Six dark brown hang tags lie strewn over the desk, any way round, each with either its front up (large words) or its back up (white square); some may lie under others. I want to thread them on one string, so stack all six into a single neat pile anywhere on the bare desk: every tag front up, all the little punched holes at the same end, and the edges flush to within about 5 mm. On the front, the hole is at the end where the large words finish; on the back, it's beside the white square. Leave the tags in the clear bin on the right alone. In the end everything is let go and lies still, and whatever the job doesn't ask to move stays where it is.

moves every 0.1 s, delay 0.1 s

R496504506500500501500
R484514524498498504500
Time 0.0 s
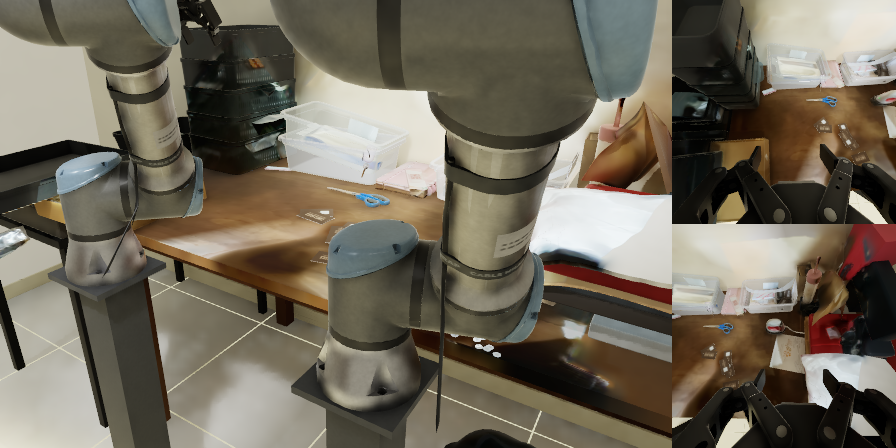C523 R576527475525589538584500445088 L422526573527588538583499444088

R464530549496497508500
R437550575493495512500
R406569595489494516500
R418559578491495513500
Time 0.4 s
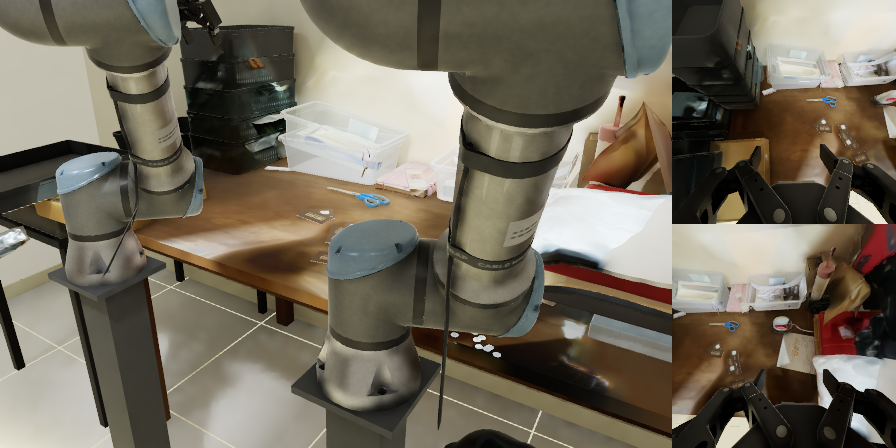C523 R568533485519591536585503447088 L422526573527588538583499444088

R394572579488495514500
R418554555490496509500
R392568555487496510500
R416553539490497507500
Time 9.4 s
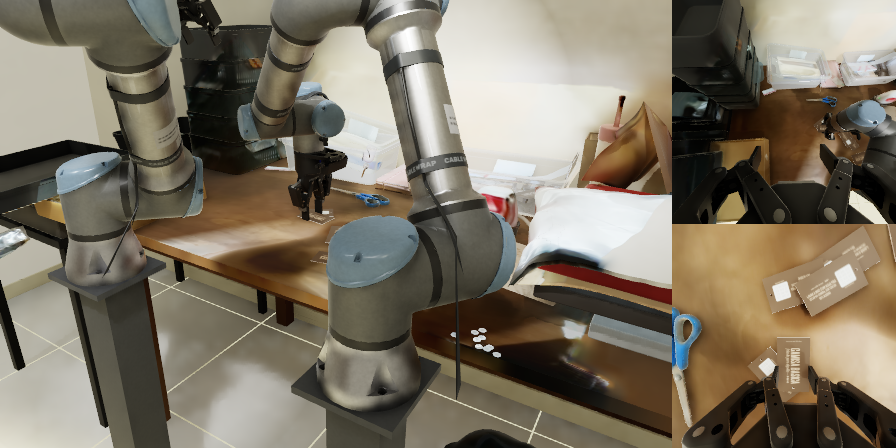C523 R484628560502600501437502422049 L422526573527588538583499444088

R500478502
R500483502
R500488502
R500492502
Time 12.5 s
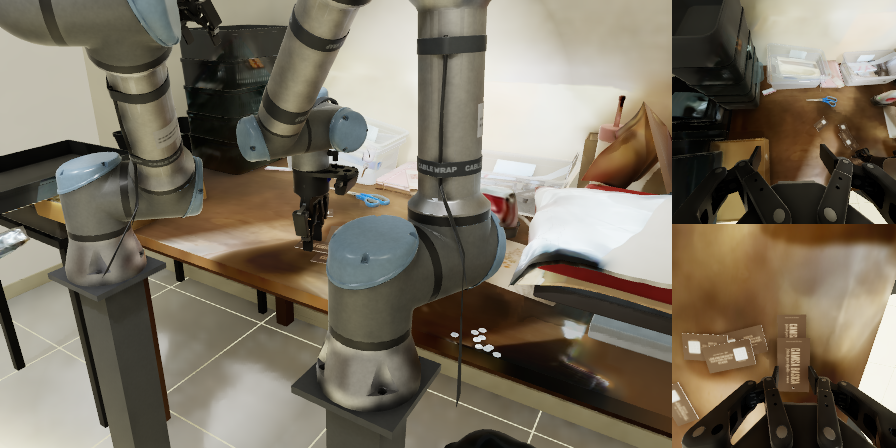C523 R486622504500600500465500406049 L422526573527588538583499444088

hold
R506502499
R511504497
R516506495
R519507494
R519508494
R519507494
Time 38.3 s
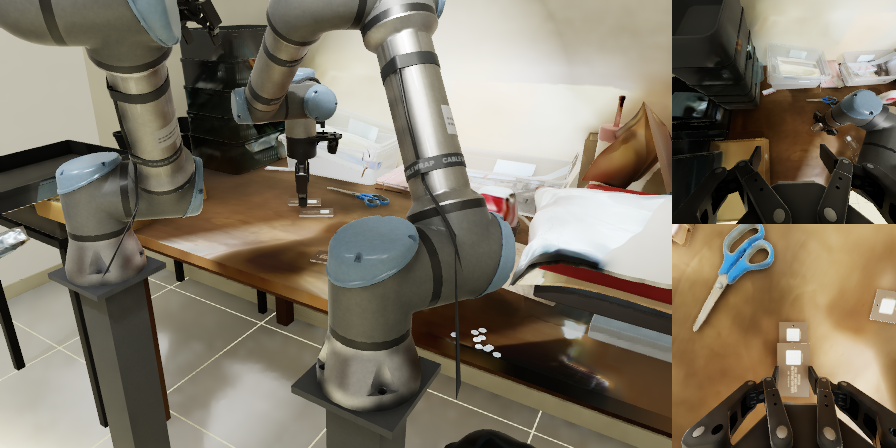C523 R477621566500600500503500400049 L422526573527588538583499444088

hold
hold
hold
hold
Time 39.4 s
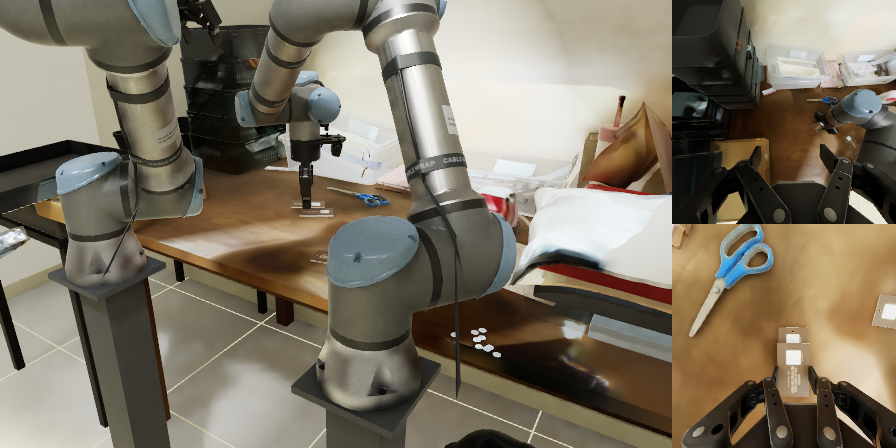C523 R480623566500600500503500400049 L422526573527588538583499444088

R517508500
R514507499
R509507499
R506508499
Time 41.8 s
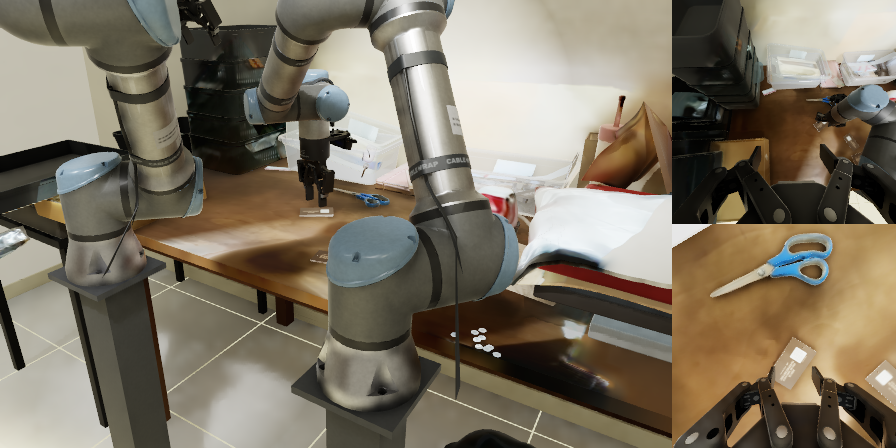C523 R486622566500600499561499421060 L422526573527588538583499444088

R499495502501485500500
R499495502501493500500
R499495502501497500500
R499495502
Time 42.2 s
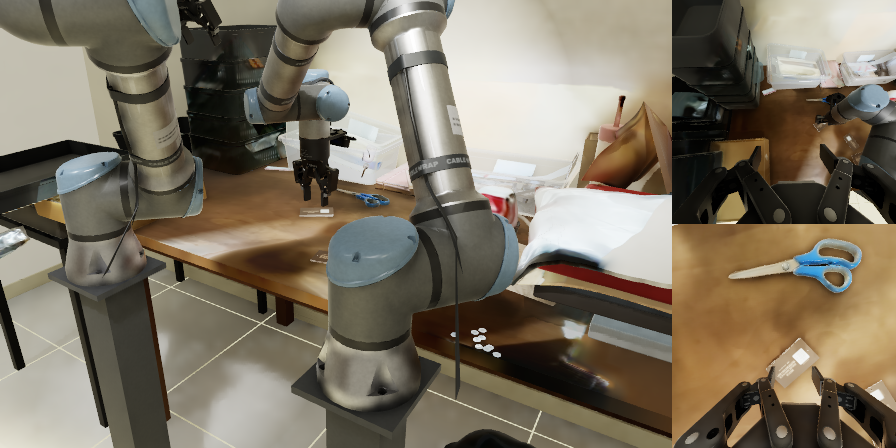C523 R486622566500600499574499433060 L422526573527588538583499444088

R499495501
R499496501
R499497501
hold
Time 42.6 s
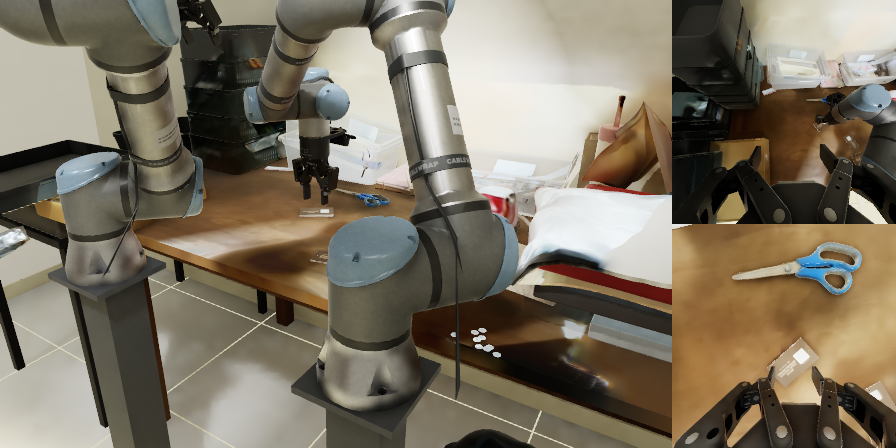C523 R486621566500600500575500434060 L422526573527588538583499444088

hold
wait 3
R502502494499498500500
R507502481499493500500
R514504462499485500500
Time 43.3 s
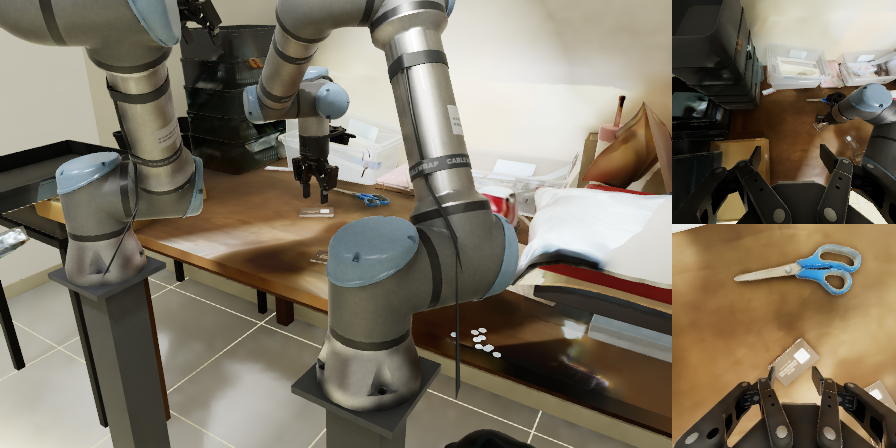C523 R486620566500600500575500434060 L422526573527588538583499444088

R522505439500476500500
R530507419500469500500
R536510403500464500500
R539512394500462500500
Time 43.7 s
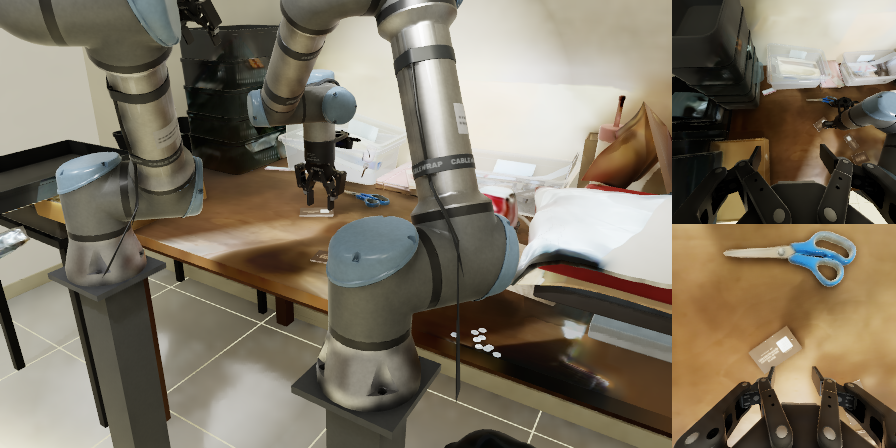C523 R490621554500600500585500448060 L422526573527588538583499444088

R539514394500463500500
R536514404500467500500
R528512424500474500500
R519509449500483500500
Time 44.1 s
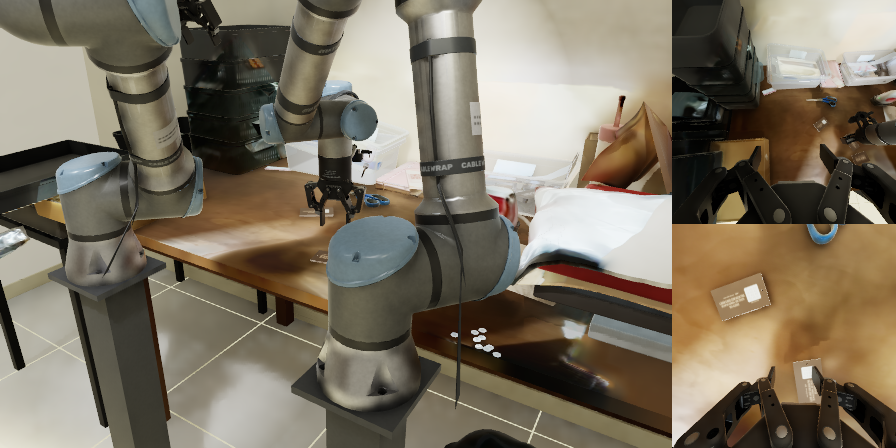C523 R500624530500600500597500476060 L422526573527588538583499444088

R512505469500490500500
R507503483500495500500
R504502492
R502501496
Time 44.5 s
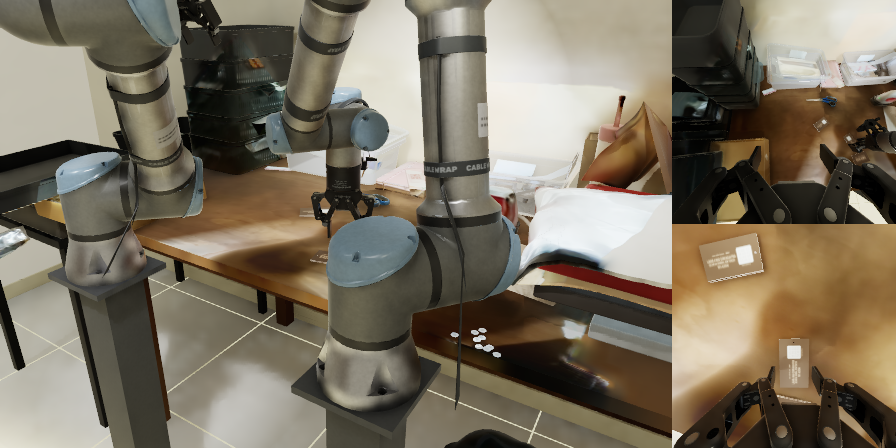C523 R503625520500600500599500486060 L422526573527588538583499444088

R501501498
hold
hold
hold
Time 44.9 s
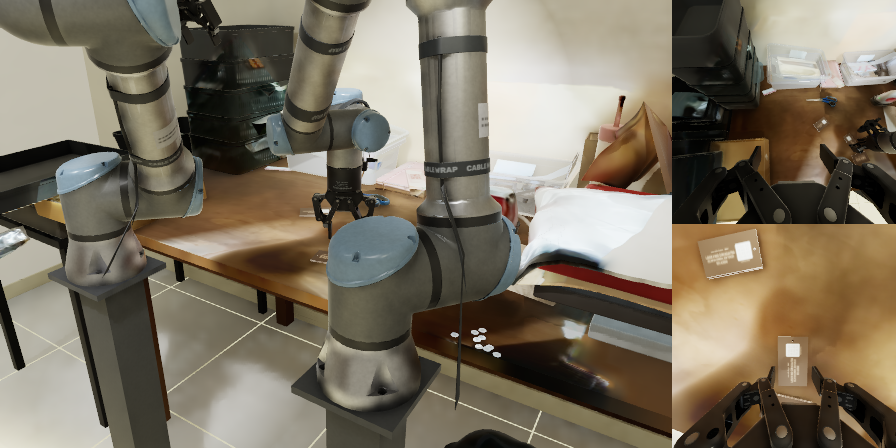C523 R504626519500600500599500487060 L422526573527588538583499444088

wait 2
R500501500
R500502500
R500503501
R500504500
R500505500
R500506500
R500506499
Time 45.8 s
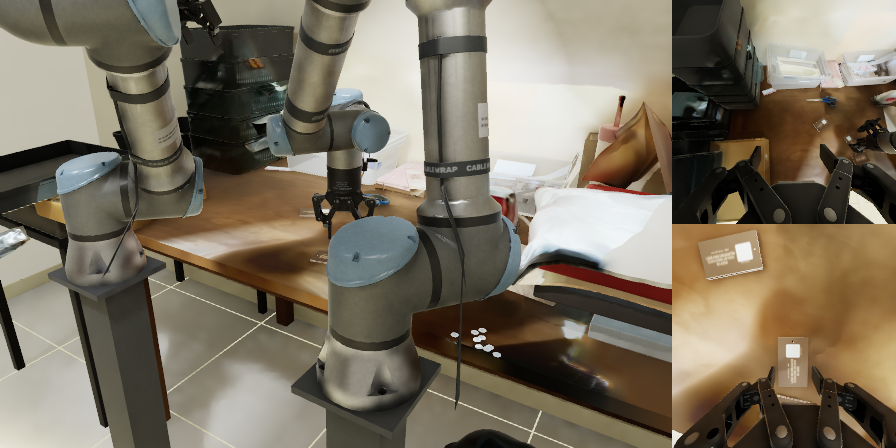C523 R503626520500600501599500487060 L422526573527588538583499444088

R500506499
R500506499
R500506499
R500506499
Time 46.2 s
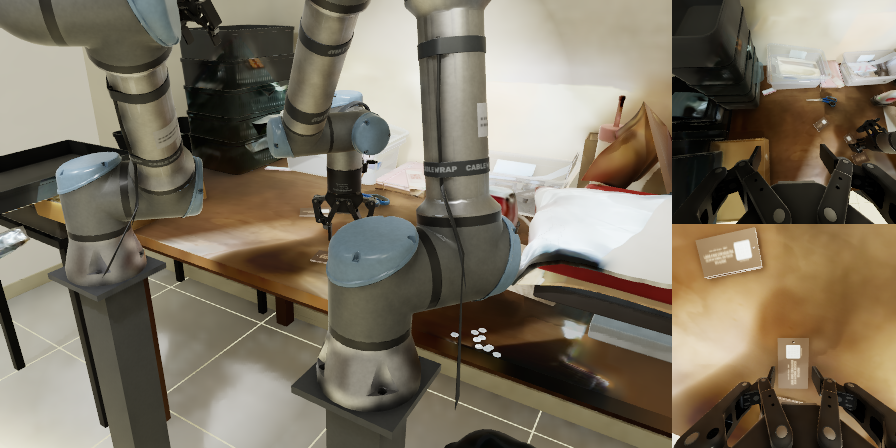C523 R503627520500600501599500487060 L422526573527588538583499444088

R500506499
R500506499
R500505499
R500504499
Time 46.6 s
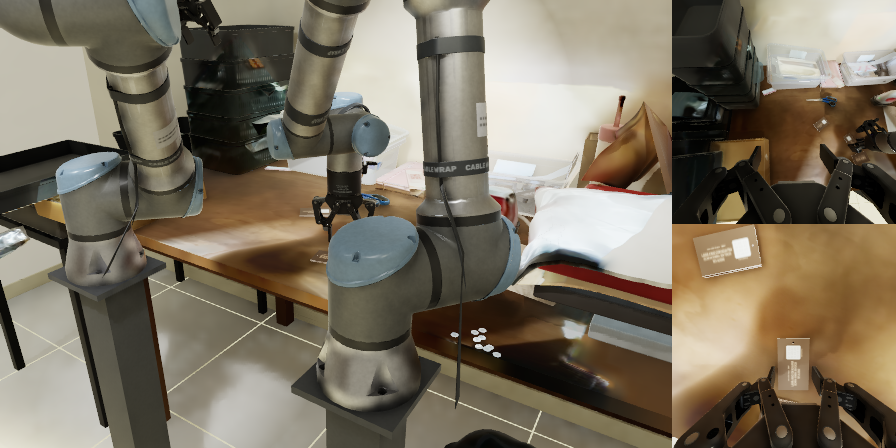C523 R503628520500600501599500487060 L422526573527588538583499444088

R500503499
R500503499
R500502499
hold
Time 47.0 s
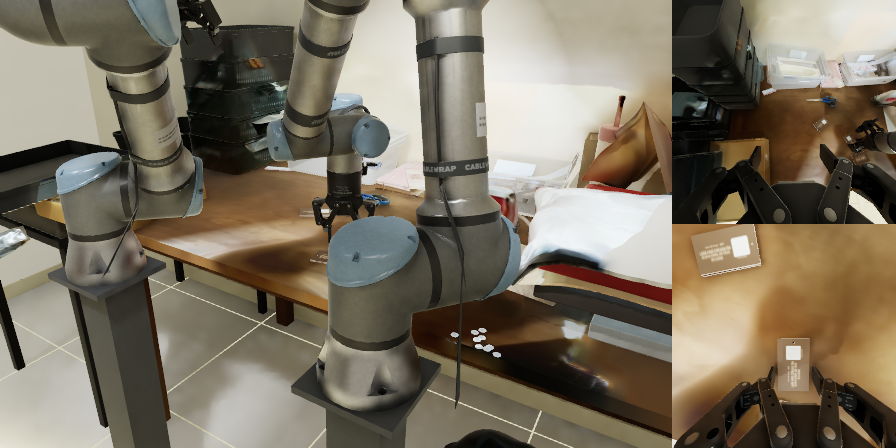C523 R504628520500600500599500487060 L422526573527588538583499444088

hold
hold
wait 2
R500500500500499500480
R500500500500499500480
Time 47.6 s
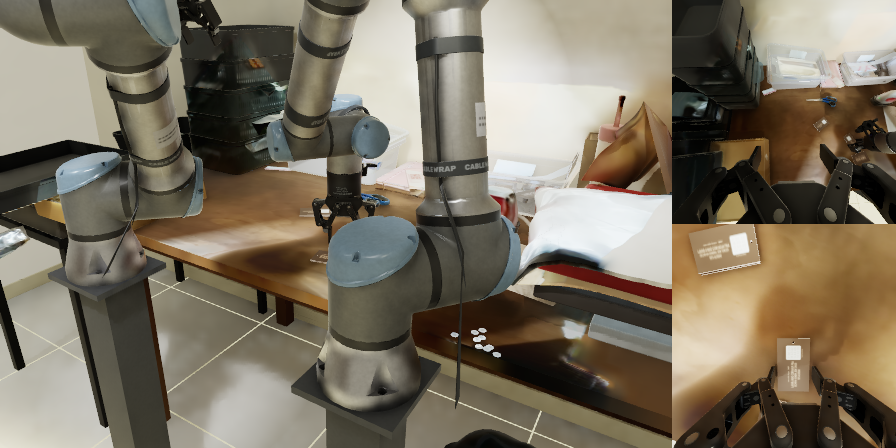C523 R503629520500600500599500487060 L422526573527588538583499444088

R500500500500499500480
hold
R500500500500500500488
R500497500500500500492
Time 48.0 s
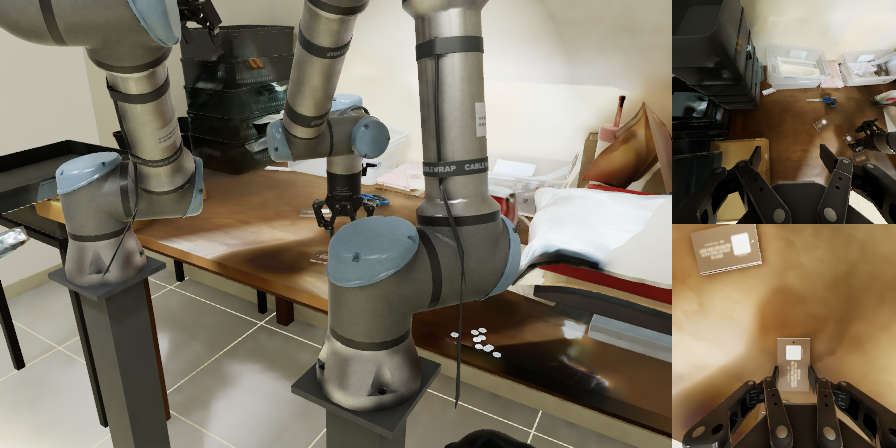C523 R503629520500600500599500488048 L422526573527588538583499444088

R500491500500500500492
R500485500500500500492
R500479501
R499475502
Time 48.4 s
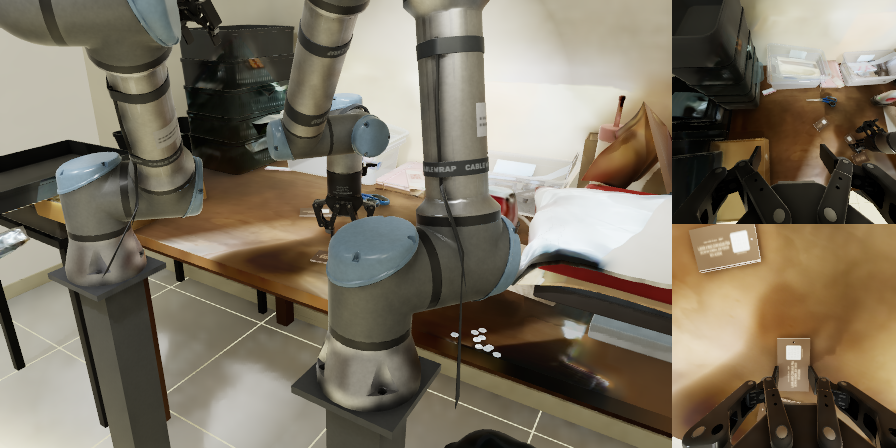C523 R504628519500600499599500488049 L422526573527588538583499444088

R499477502
R499483502501524500490
R499488502501547500490
R499492502501569500490
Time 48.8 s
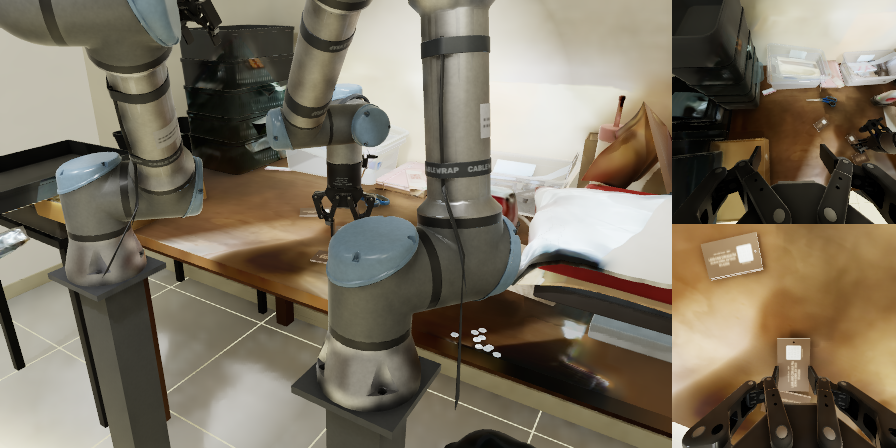C523 R504623519500600499598500483048 L422526573527588538583499444088

R500495502501584500490
R500496502501568500490
R500497502501548500490
R499497502501529500490
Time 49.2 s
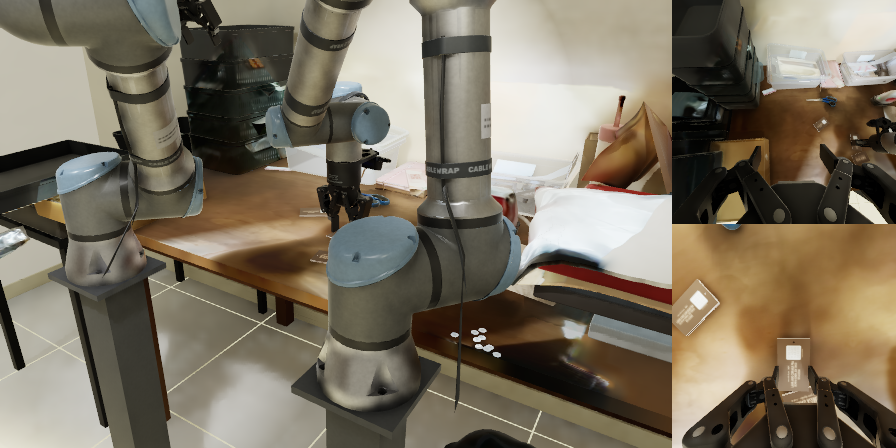C523 R504622519500600499573499432048 L422526573527588538583499444088

R499497502501515500490
R499497502501507500490
R500497502501503500490
R500497502
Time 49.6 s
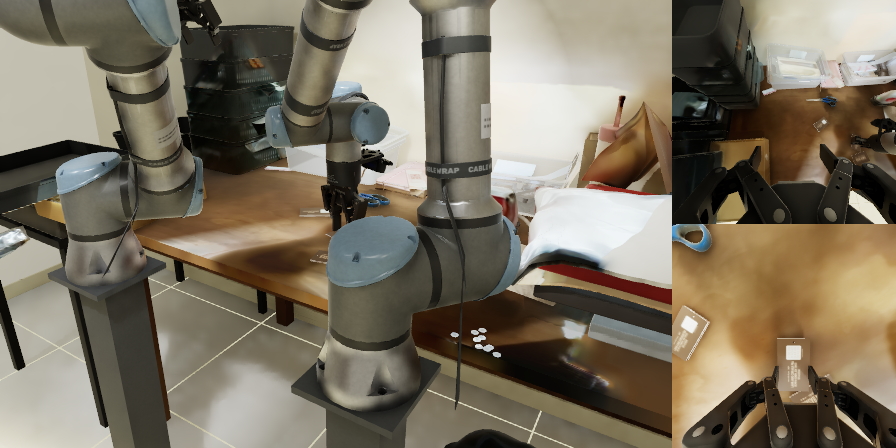C523 R503622519500600499559499420049 L422526573527588538583499444088

R500497502
R500498502
R500499502
hold
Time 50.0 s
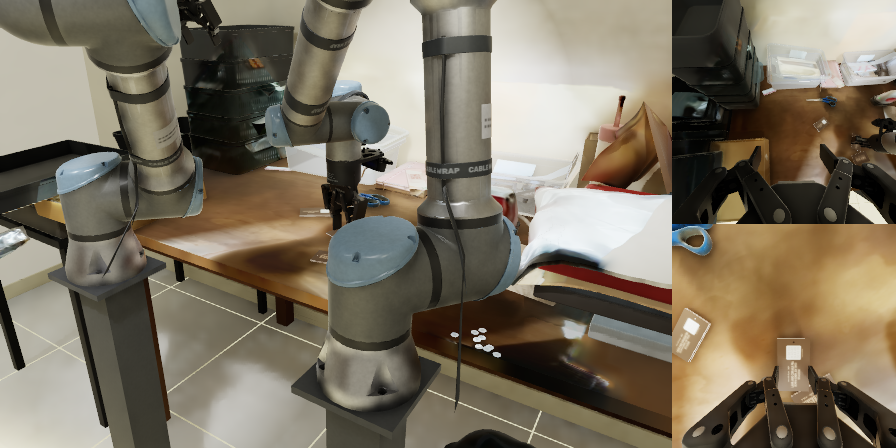C523 R503622519500600500559500419049 L422526573527588538583499444088

hold
hold
hold
hold
R497500505499502500490
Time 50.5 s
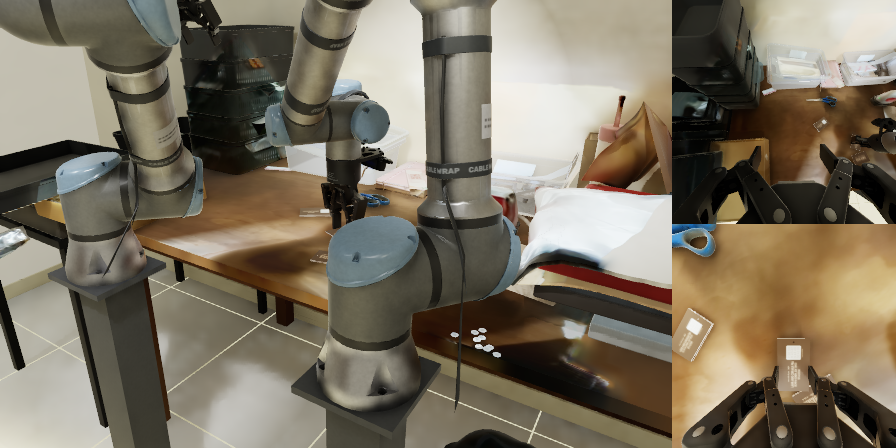C523 R503621520500600501559500419049 L422526573527588538583499444088

R489498520499508500490
R478497543499515500490
R465496567499523500490
R453497587500531500490
R444499600500536500490
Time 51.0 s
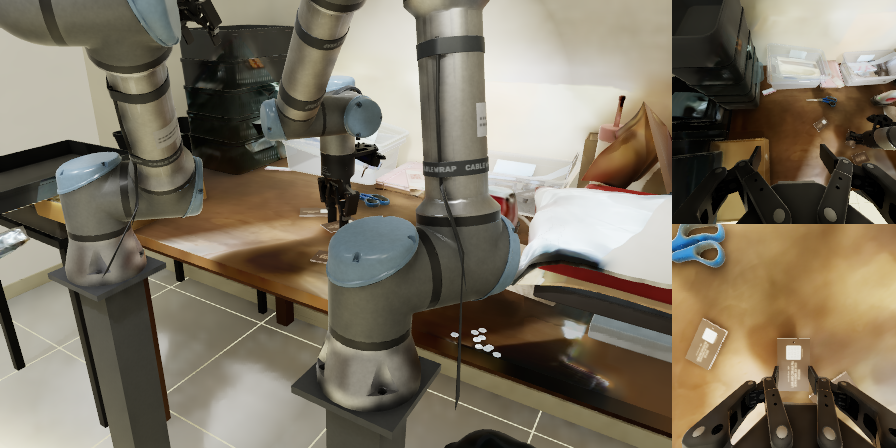C523 R499620529500600500550500413048 L422526573527588538583499444088

R439502603500538500490
R440505598500537500490
R446507585499533500490
R458508564499526500490
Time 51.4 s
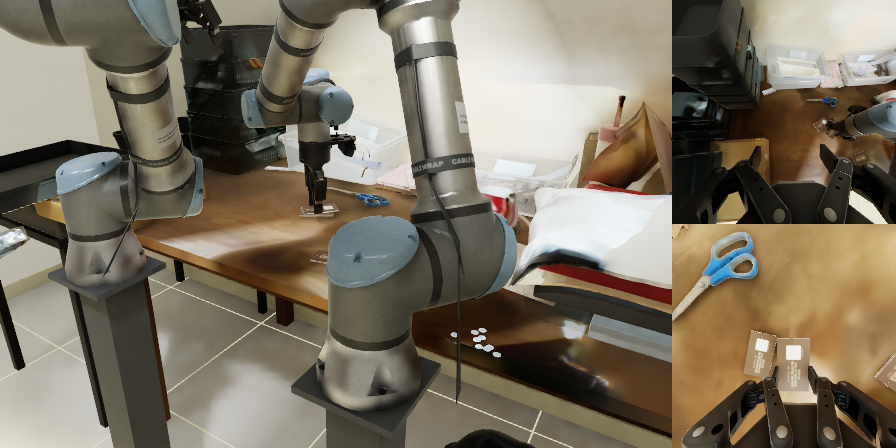C523 R485620553500600500521500402049 L422526573527588538583499444088

R472507541499517500490
R483505523499510500490
R491504511500505500490
R495503505
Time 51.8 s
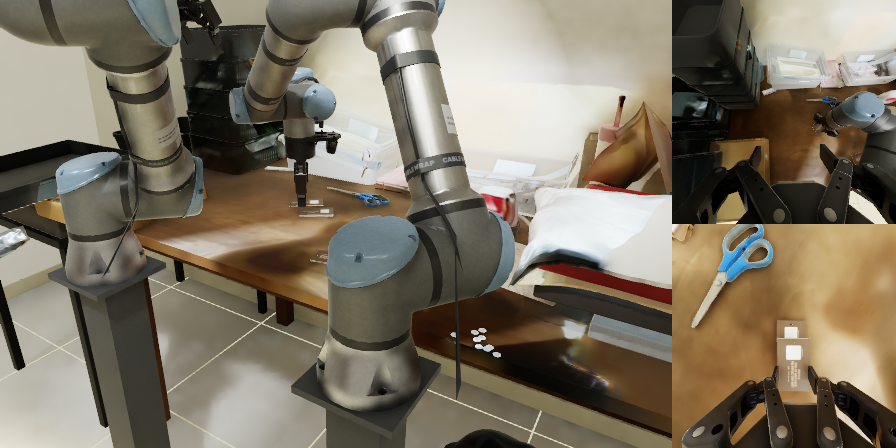C523 R477621565500600500505500400049 L422526573527588538583499444088

R497502502
R498502500
R499502500
hold
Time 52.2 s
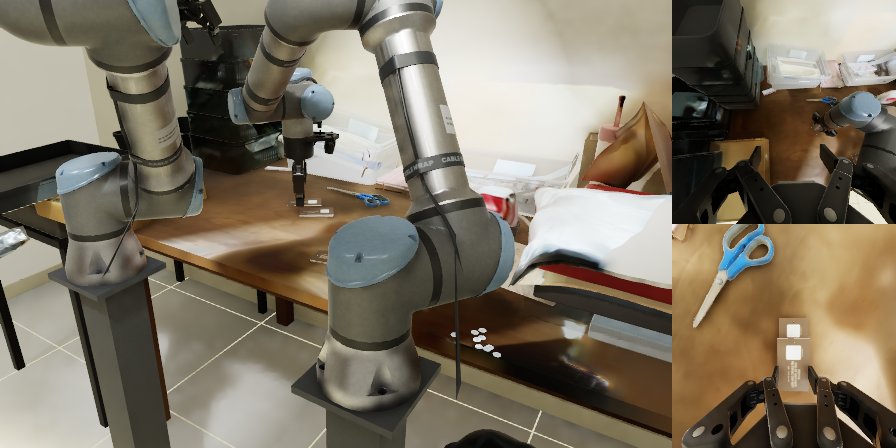C523 R476621566500600500503500400049 L422526573527588538583499444088

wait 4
R505502499
R509504499
R513505499
R515506499
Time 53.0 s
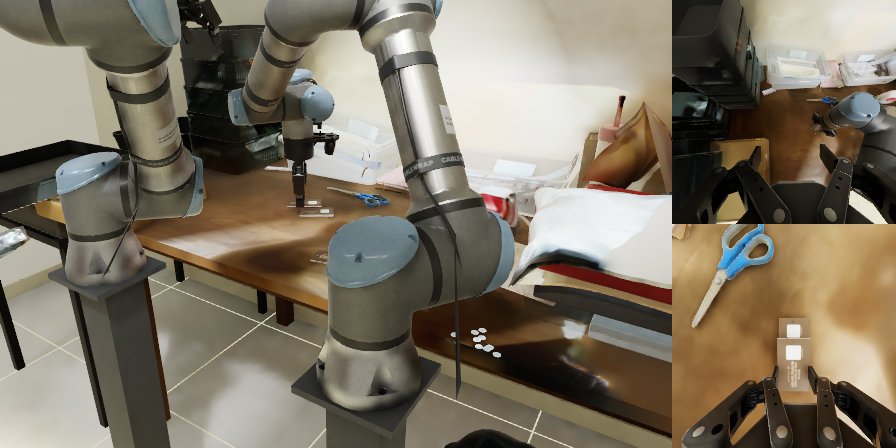C523 R476622566500600500503500400049 L422526573527588538583499444088

R515506499
R514506499
R513506499
R512505500
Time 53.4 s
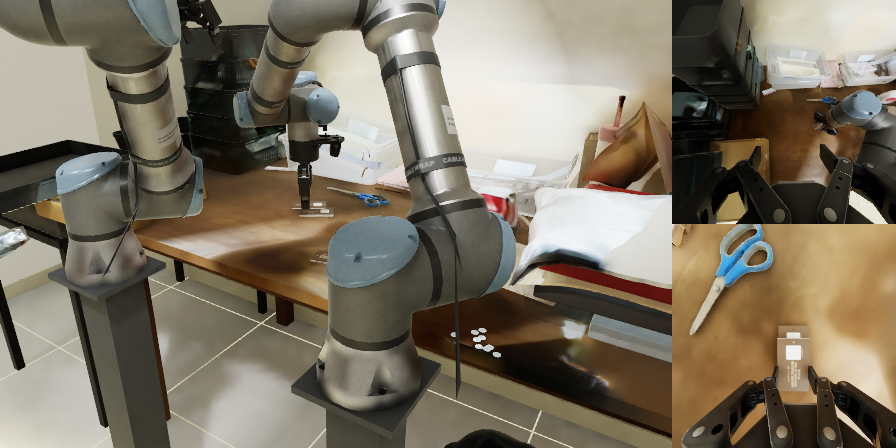C523 R479623566500600500503500400049 L422526573527588538583499444088

R511505500
R510505500
R509504499
R508504499
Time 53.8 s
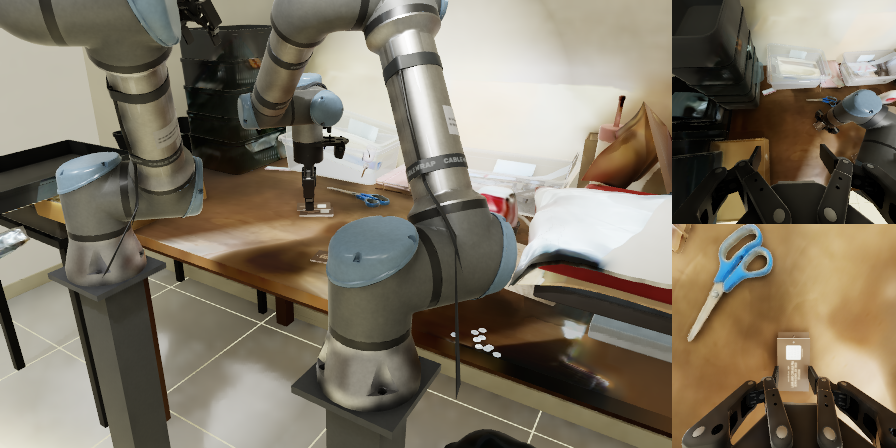C523 R482624566500600500503500400049 L422526573527588538583499444088

R506504499
R504505499
R502505500
R502505500
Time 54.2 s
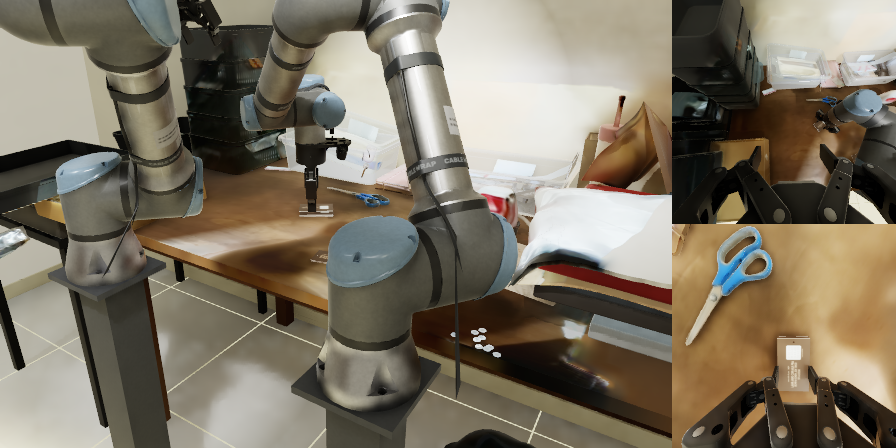C523 R483625566500600500503500400049 L422526573527588538583499444088

R501505500
R501504500
R501503499499501500514
R501502499499501500512
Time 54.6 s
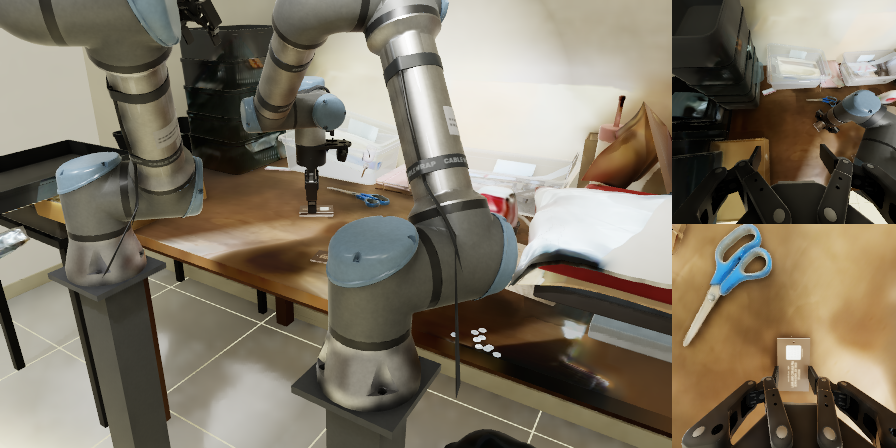C523 R483626566500600500503500400049 L422526573527588538583499444088

R501501499499501500512
R501500500500501500512
R500500501500500500510
hold
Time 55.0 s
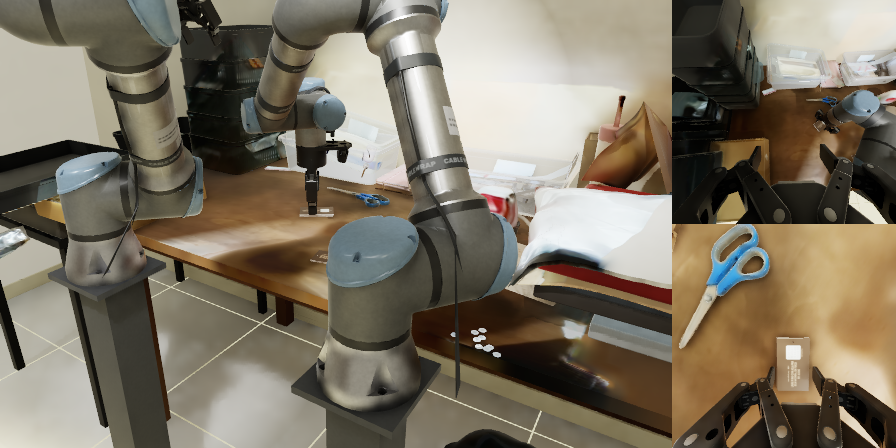C523 R484627566500600499502499400061 L422526573527588538583499444088

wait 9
R500501499
R500502499
R500503499
R500504499
R500505499
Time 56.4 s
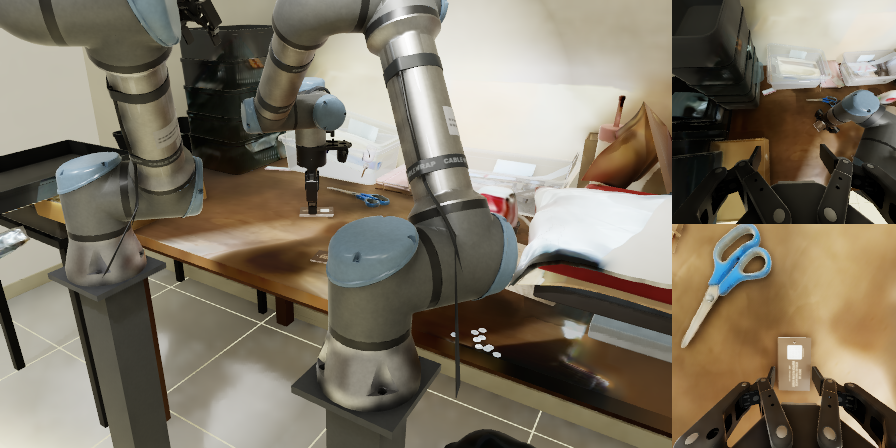C523 R484627566500600500503500400060 L422526573527588538583499444088

R500505499
R500505499
R500505499
R500504499
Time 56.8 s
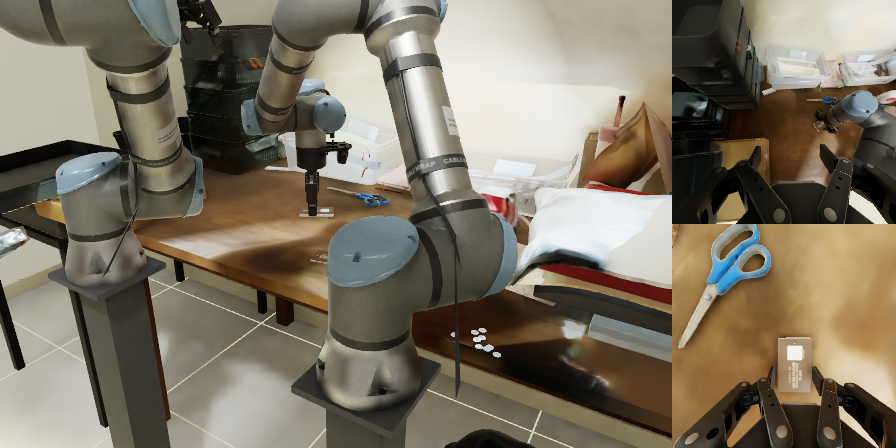C523 R484628566500600500503500400060 L422526573527588538583499444088

R500503499
R500502499
hold
hold
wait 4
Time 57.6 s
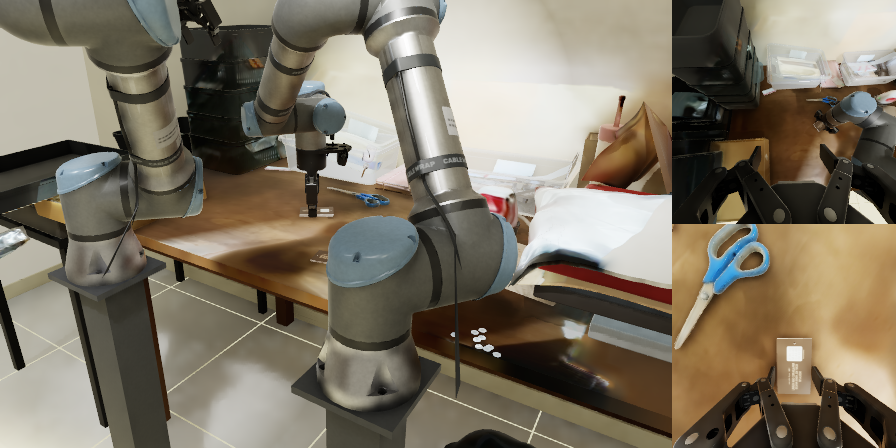C523 R484629566500600500503500400060 L422526573527588538583499444088

R500500500500500500480 L500500500500500500479
R500500500500500500480 L500500500500500500479
R500500500500500500480 L500500500500500500479
hold
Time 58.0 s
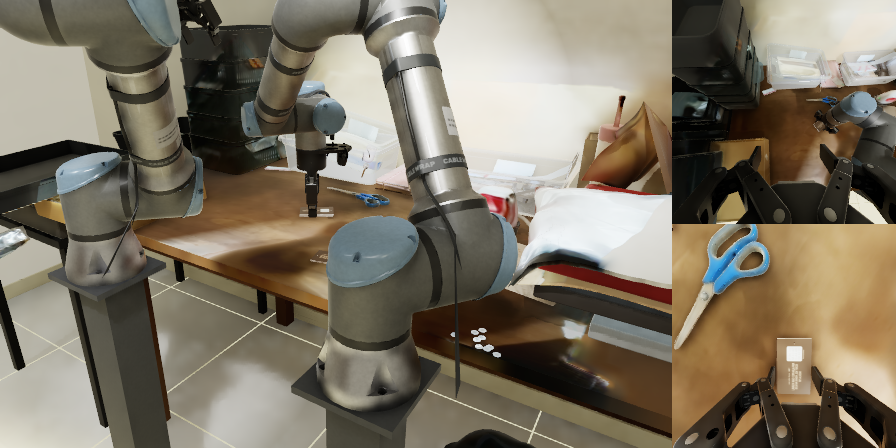C523 R484629566500600500503500400056 L422526573527588538583499444082

R500500500500500500488 L500500500500500500490
R501500499500500500491
R500497499500500500491
R500495499500500500491
R500493499
R500491499
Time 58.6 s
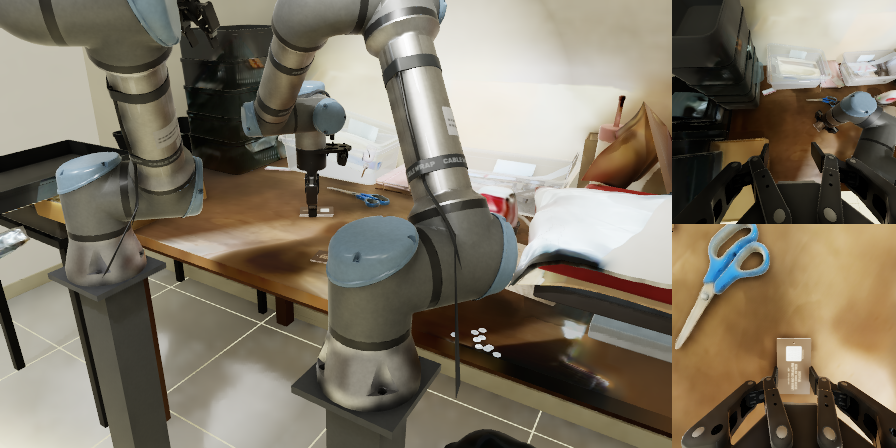C523 R484629566500600500503500400049 L422526573527588538583499444067

R500490500
R500489501
R500489502
R500489502
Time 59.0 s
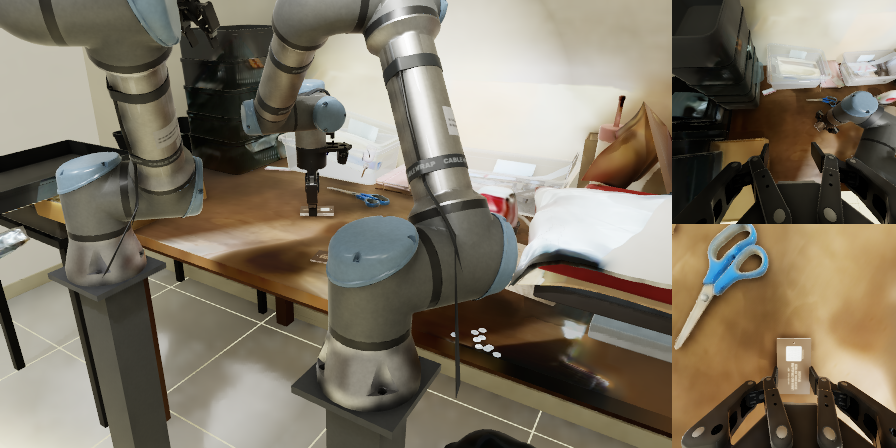C523 R484628565501600499503499400049 L422526573527588538583499444067

R499489503
R499489503
R499490502
R500490502
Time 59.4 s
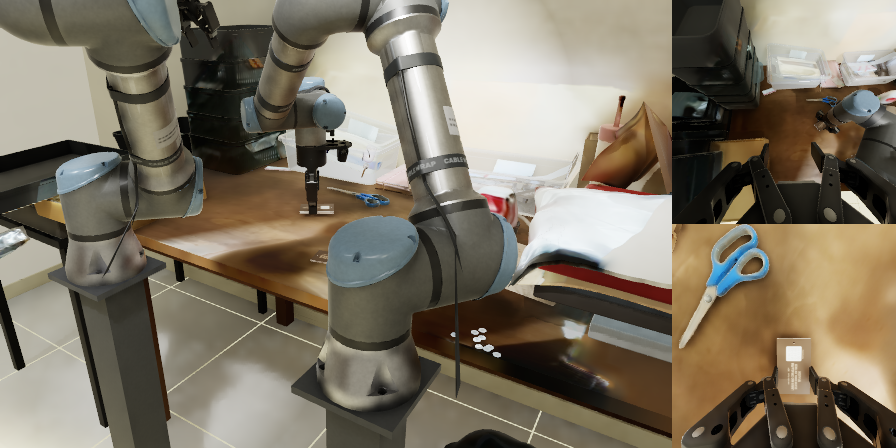C523 R484626566501600499503499400049 L422526573527588538583499444067

R500491502
R500491502
R499491502
R499491502
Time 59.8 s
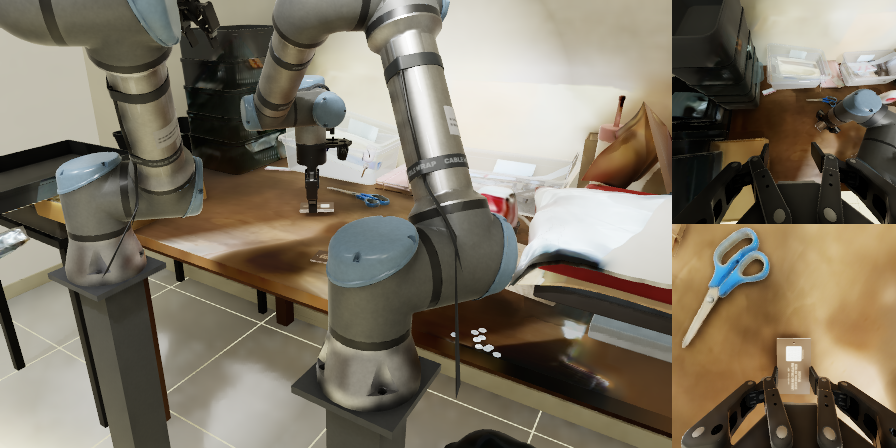C523 R484625565501600499503499400049 L422526573527588538583499444067

R499491502
R499491503
R499490503
R499491503
